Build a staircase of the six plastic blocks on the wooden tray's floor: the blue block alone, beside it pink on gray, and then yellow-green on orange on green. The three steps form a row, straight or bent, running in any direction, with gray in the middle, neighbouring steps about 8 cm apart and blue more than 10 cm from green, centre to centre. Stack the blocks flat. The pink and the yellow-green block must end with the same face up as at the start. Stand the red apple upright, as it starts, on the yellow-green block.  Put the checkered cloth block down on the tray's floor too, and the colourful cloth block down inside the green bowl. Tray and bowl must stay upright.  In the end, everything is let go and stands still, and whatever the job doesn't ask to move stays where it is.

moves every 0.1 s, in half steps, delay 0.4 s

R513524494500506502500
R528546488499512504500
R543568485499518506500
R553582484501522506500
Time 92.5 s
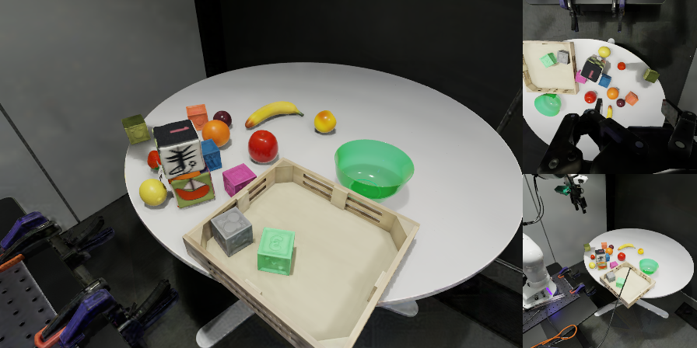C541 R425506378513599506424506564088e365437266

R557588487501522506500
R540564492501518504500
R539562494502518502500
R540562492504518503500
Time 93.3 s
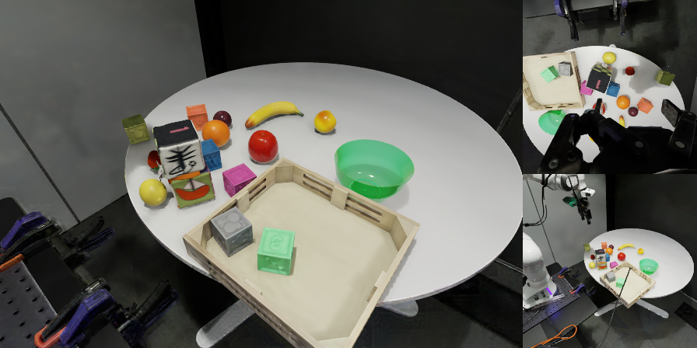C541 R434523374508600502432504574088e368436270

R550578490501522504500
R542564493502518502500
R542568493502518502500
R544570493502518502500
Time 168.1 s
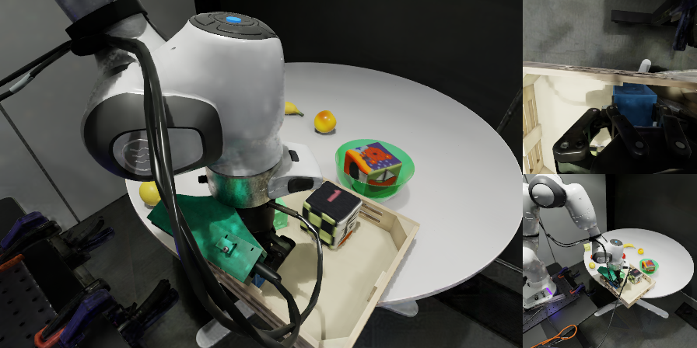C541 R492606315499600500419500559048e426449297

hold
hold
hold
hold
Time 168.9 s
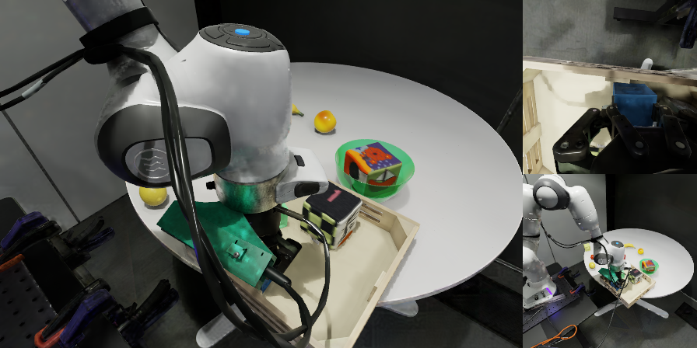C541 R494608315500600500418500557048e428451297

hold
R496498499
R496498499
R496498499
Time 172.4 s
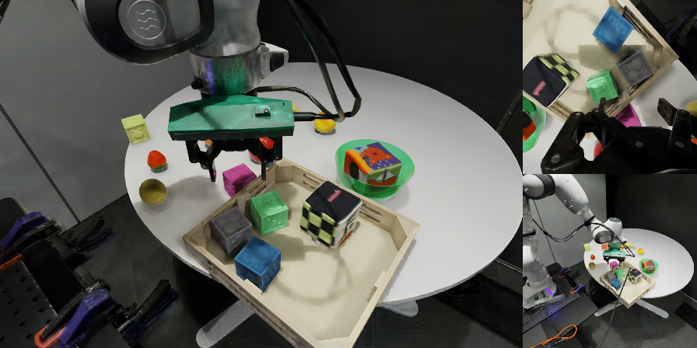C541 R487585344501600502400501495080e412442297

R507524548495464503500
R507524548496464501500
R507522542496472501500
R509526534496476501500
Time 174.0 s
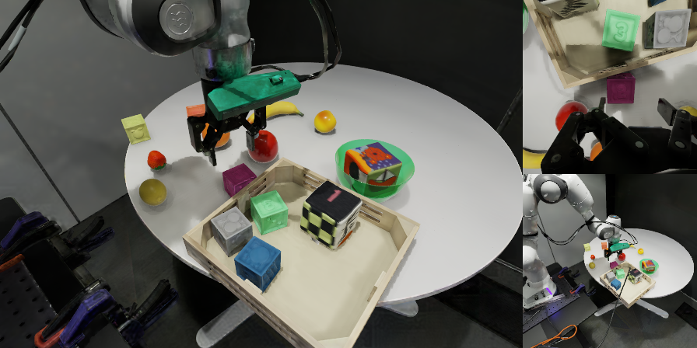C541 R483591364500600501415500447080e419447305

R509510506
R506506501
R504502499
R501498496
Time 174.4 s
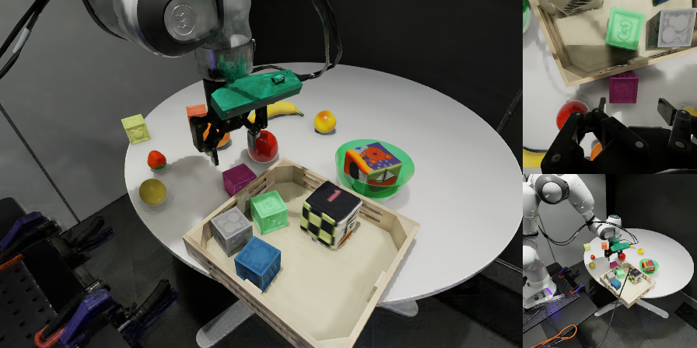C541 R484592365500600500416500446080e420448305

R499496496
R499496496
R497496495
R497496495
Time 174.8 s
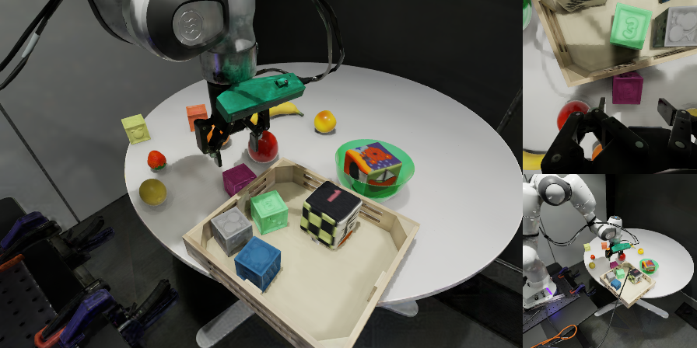C541 R485593366500600500417500445080e422449306

R497496495
R498494498
R498494498
R498494498
R498496498
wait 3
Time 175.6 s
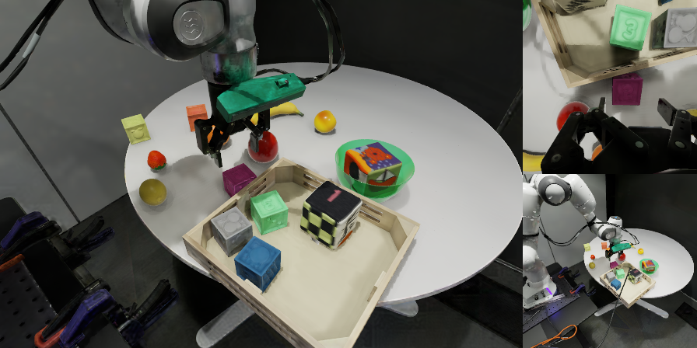C541 R485593366500600500417500445080e421449306

hold
hold
hold
hold
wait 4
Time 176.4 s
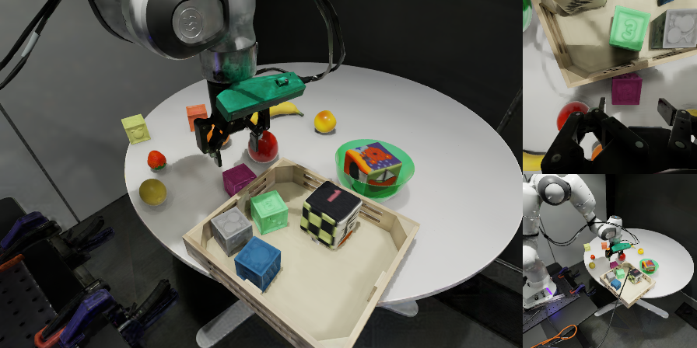C541 R485593366500600500417499445080e421449306

R499520504
R499542506500504500500
R499560506
R504570511
R506570513
R510562514
R512552514
R516542517503504496500
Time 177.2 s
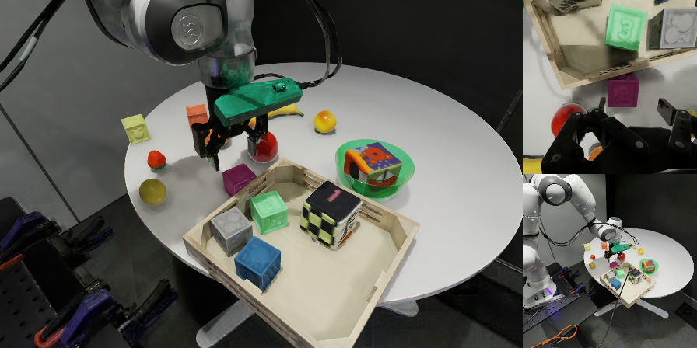C541 R483596365499600499416498445080e422450307

R515538519503504496500
R517536519505504497500
R515536519
R516536517
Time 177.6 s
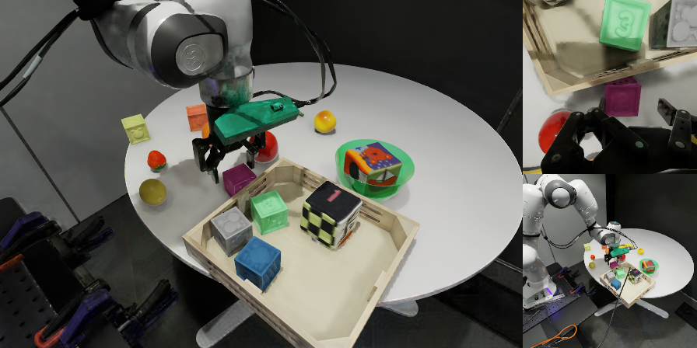C541 R482603364498600498416497445080e425453309

R516532517
R516526517
R515520519
R515518519
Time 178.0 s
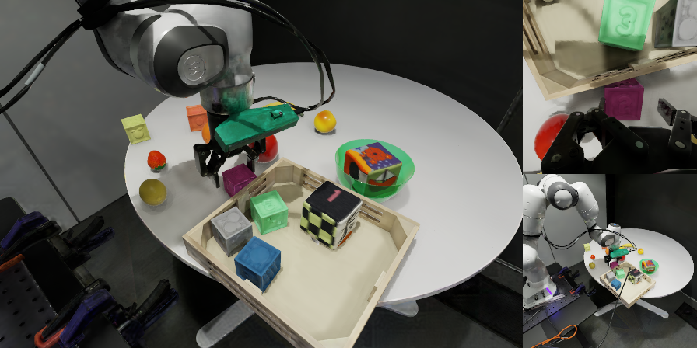C541 R482606364498600499416498445080e427455310

R516516517
R512516514
R509512509
R505508507
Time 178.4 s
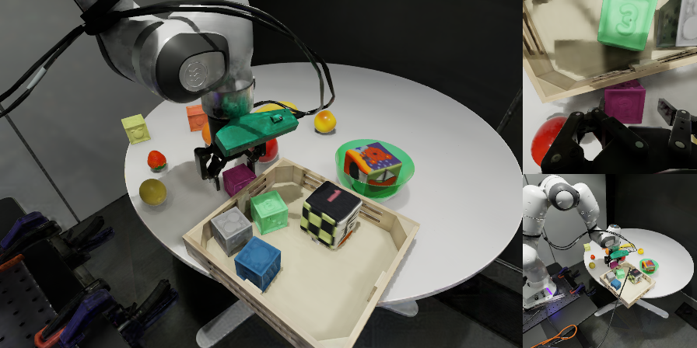C541 R482607364498600499416498446080e428456311

R502502502
hold
R498496498
R498496498
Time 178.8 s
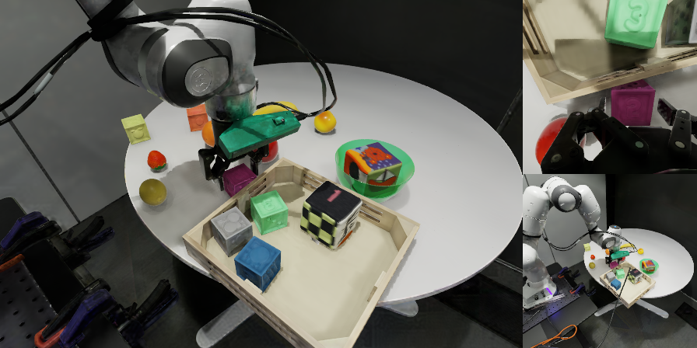C541 R484609366499600500416500447080e429458312

R498496498
R498496498
R498496498
R498496498
R498496498
R498496498
R498496498
R498496498
R498496498
R498498498
R496498497
R497500495
R497500495
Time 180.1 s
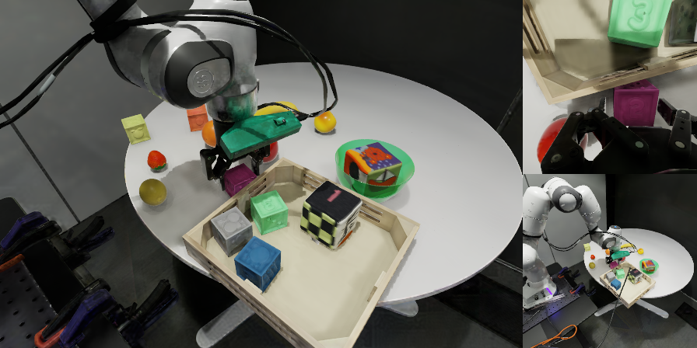C541 R485610367500600500415500447080e430458312

R496500497
hold
hold
hold
hold
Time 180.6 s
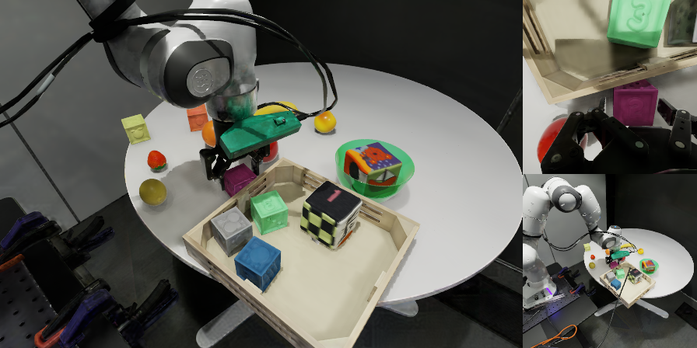C541 R484609366500600500415500447080e430458312

R500500500498500500460
R500500500498500500460
R500500500500500500460
R500500500500500500460
R500500500500500500460
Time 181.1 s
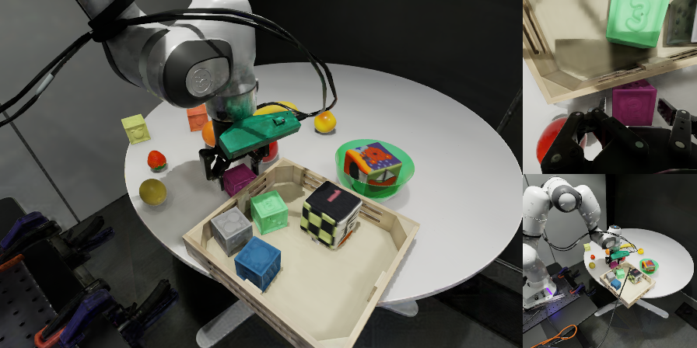C541 R484609366500600500415500447078e430458312

R500500498500500500460
R500502498500500500460
R500502500500500500460
hold
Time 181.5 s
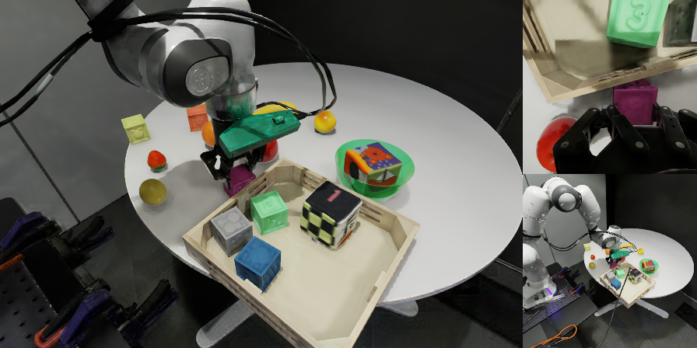C541 R484609367500600500416500446048e429458312

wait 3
R500472500
R500444500
R500398500
R496362497
R492362489499512504490
R485376477501526504490
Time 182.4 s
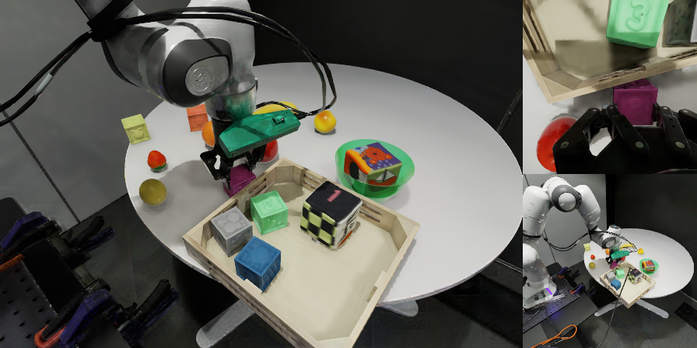C541 R484609367500600500416500446048e428457312

R483414465503540505490
R480446460503548505490
R480470458503554505490
R482480459503556507490
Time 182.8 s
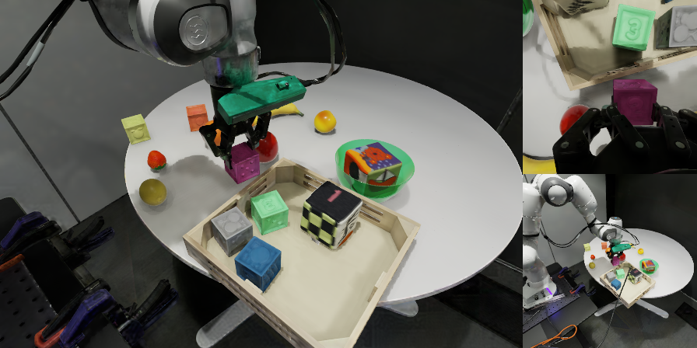C541 R486593366502600499414501448048e422450307

R484484459503556505490
R488482460503556505490
R488482460503558505490
R488482462504558503490
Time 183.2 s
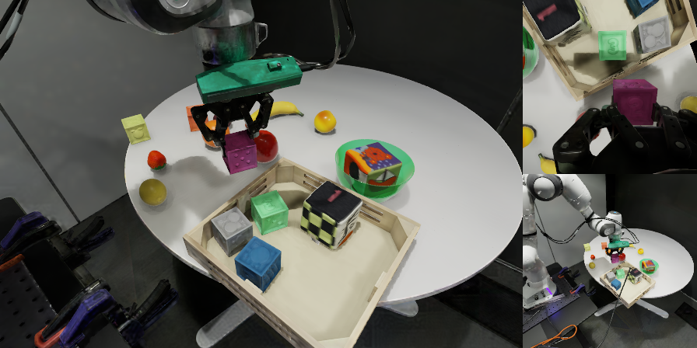C541 R486584361502600499405502469048e415444302

R488482464504558503490
R488484464504556503490
R487484466506556503490
R489486466506558503490
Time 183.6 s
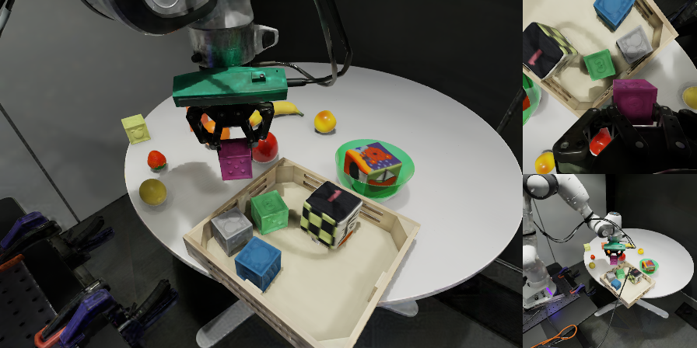C541 R485583354501600498400501497048e412443300

R489488466506558503490
R491490466504558501490
R491494466504556501490
R493496467504556501490
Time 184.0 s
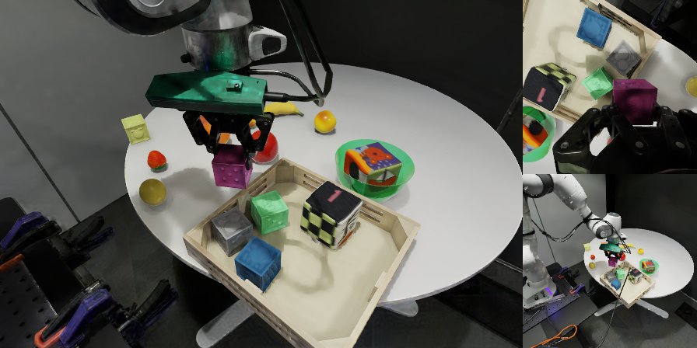C541 R485581347501600498403501525048e409441297

R495500469506554501490
R496502473506550499490
R497502481506542499490
R498506488506532499490
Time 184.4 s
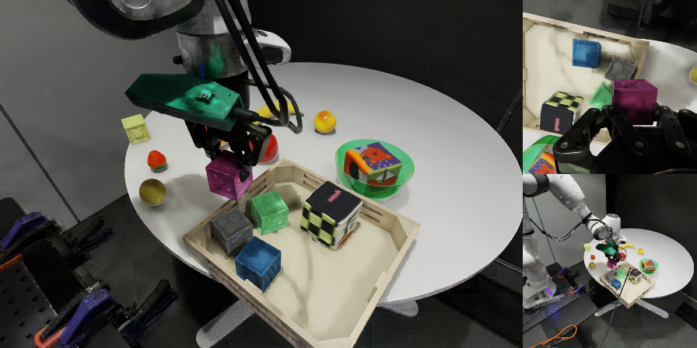C541 R484581341500600498415501552048e407440295

R499508494506526499490
R501510496506522499490
R501512496506520499490
R503514496506520499490
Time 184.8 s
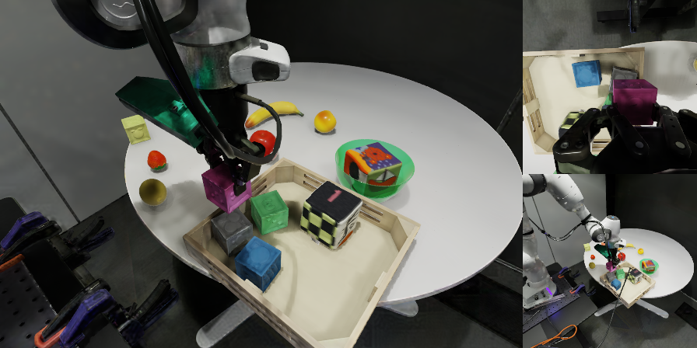C541 R484582335499600497429501570048e406439294

R504512501506516499490
R504510503506510499490
R505508507506506499490
R507506509506504499490
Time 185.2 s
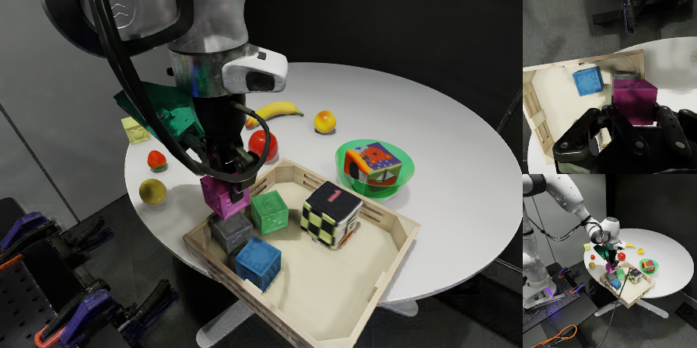C541 R483583333499600497437502577048e406439294

R507506509504504499490
R507504509
R505506507
R503506505
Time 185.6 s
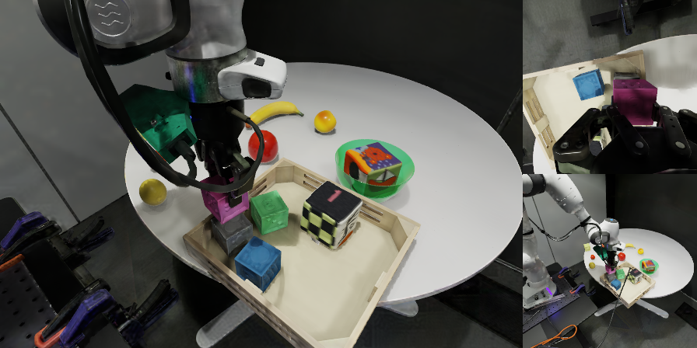C541 R483584332500600498440501580048e407439294

R501504504
hold
hold
hold
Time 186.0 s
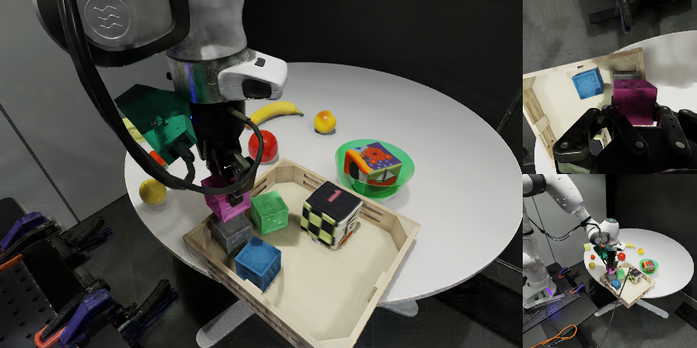C541 R483584333500600499442501581048e407439294

hold
hold
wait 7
R500516498
R500530498
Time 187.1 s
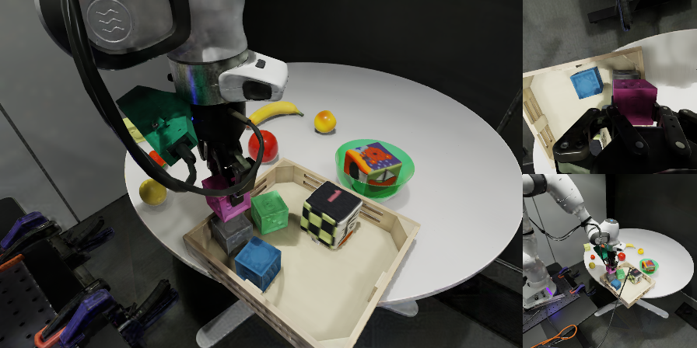C541 R484584334500600500441500581048e408440294

R500538498
R500536498
R500534500
R502528500
R502526502
R504524503
R504524503
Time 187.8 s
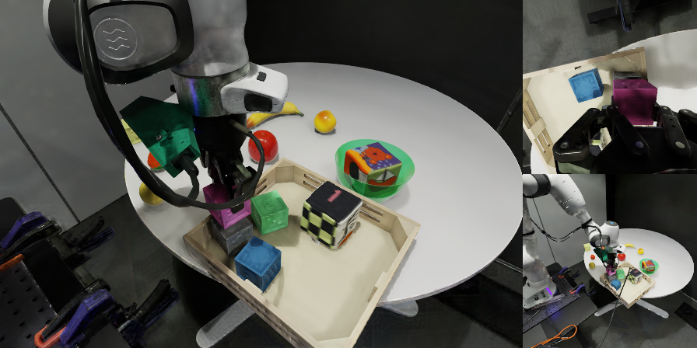C541 R483588333500600499441500581048e410441295

R504524503
R504518503
R504512503
R504508503
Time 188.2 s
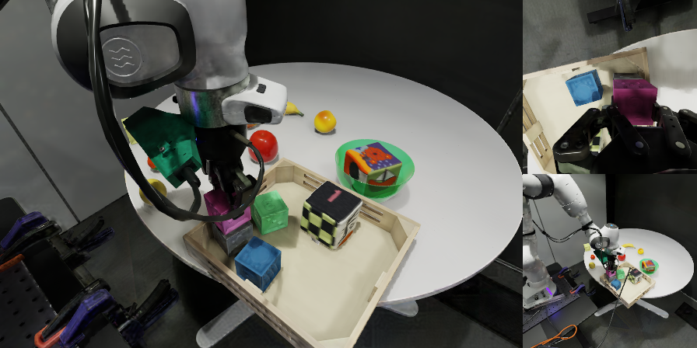C541 R483592333500600499441500581048e412442297

R504504503
hold
hold
hold
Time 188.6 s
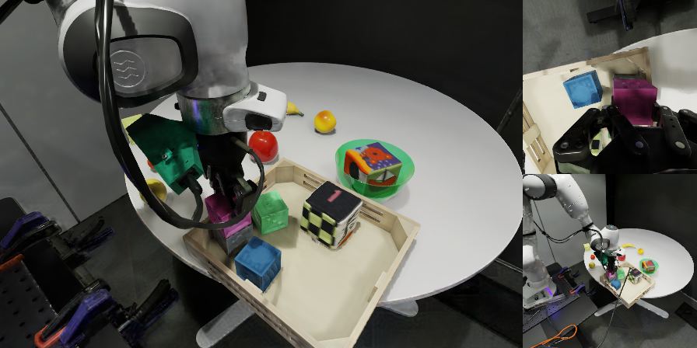C541 R483594333500600499441500581048e414443298

hold
hold
R498500500500500500531
R498500500500500500531
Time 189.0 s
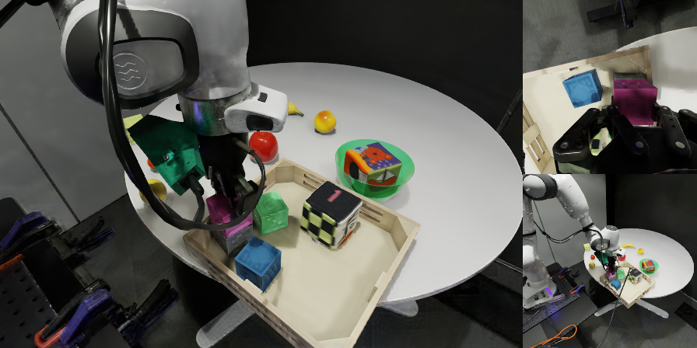C541 R484594333500600500441500581048e415443298

R498500500500500500531
R498500500500500500524
R498500500500500500515
R498500498500500500506
hold
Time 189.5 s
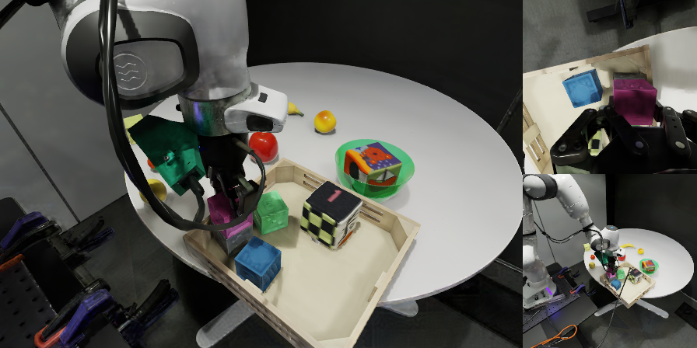C541 R484594333500600500441500581060e415443298

hold
hold
hold
hold
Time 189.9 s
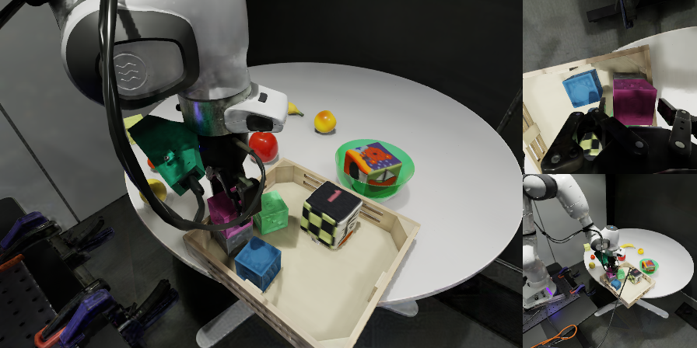C541 R484594333500600500441500581079e414443298

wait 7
R500472500
R500446500
R495410515
R486380526500502502500
R474390550499506504500
R464412573499508504500
R457438588497512504500
R465466567497510506500
R467480568495510505500
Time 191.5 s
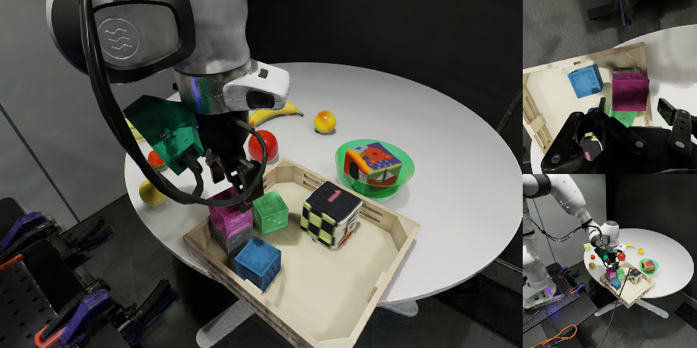C541 R485585335502600501441500581079e409440295

R470488570495512505500
R471488582495514505500
R477492565495510505500
R476498571495510505500
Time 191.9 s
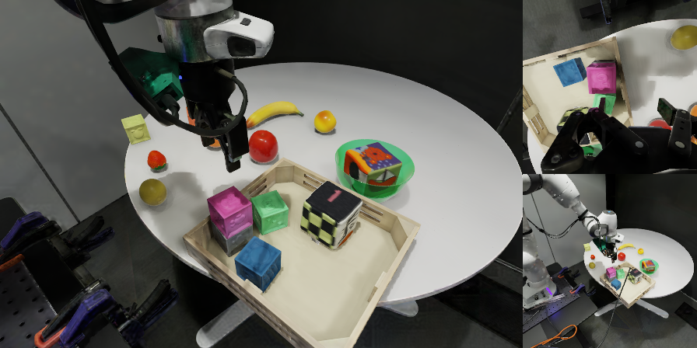C541 R480576346502600502443499582079e402438294

R478502575493512505500
R474504587493514505500
R479504569493510505500
R481506570493510503500
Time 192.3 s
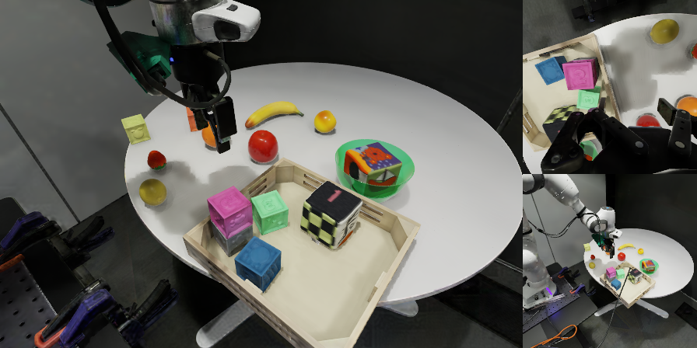C541 R476575357502600503446499584079e402438296

R480508572493510503500
R478508584491512503500
R483508566491510503500
R483510570491510503500
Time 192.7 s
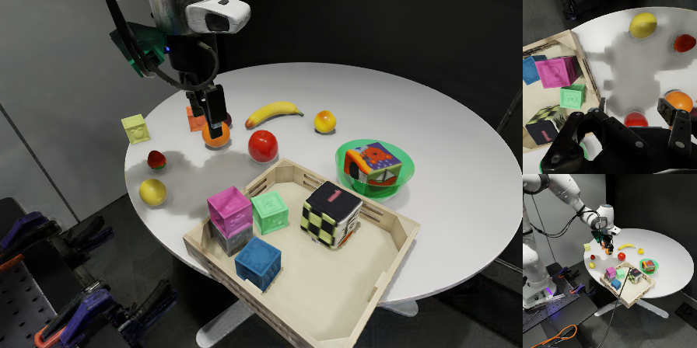C541 R472575368501600503450498586079e403439300

R482512572490510500500
R481514582490510500500
R486512565490508500500
R485514568490510500500
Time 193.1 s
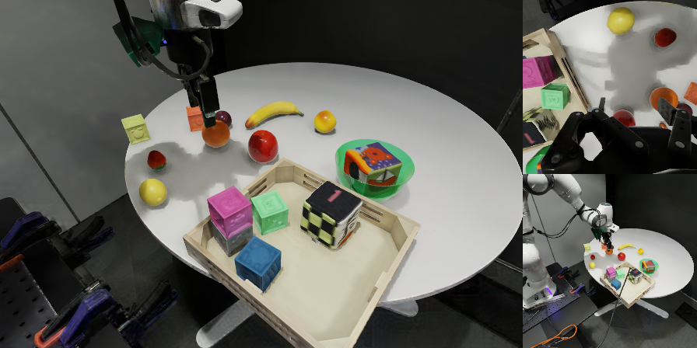C541 R468576379500600504453496588079e405441304

R487516571490510500500
R483518582490512500500
R488514565490508500500
R485518568490508500500
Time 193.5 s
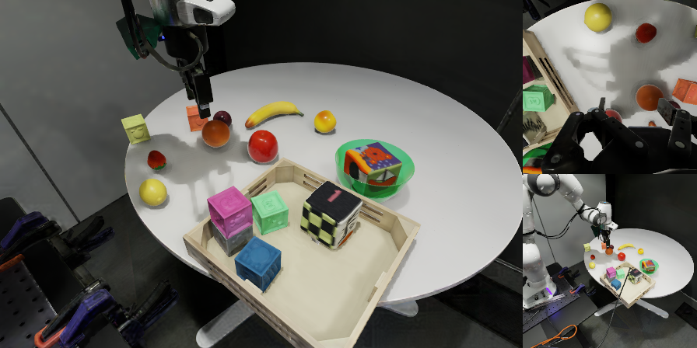C541 R464578389500600504457496590079e407444309

R487520571490510498500
R483522582490512498500
R488518563490510498500
R485520567490508498500
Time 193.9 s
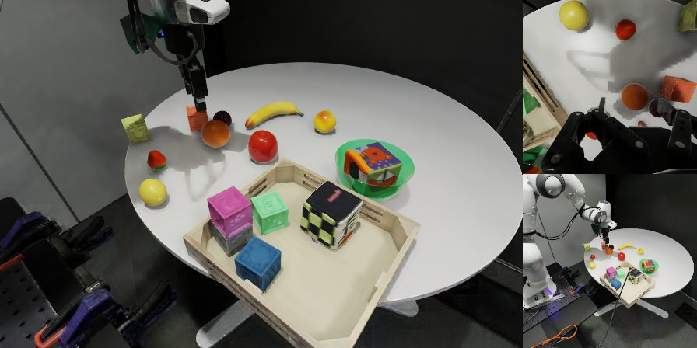C541 R461580400499600504460496592079e409447315

R487522571490510498500
R485526581490510498500
R490520563490508496500
R490524563490508496500
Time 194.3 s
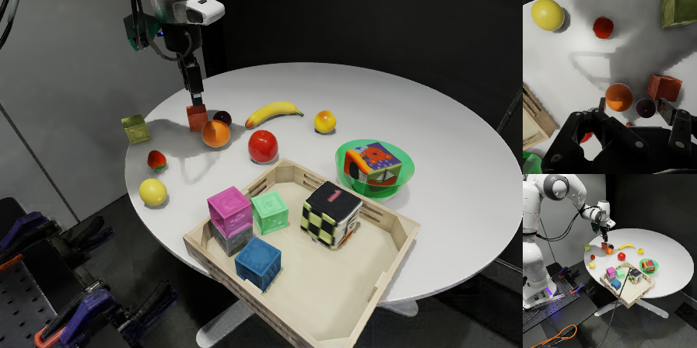C541 R457582411499600504464496593079e411451321

R493526556490510496500
R495524554490510496500
R496522550488508496500
R500518538488506496500
